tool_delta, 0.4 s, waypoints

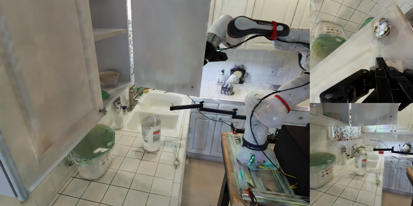R 180 279 909, -55 72 -42, 35 -25 -90, 1. Camera 856, 0 44 90, 100 0 0

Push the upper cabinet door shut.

R483541538506499503499
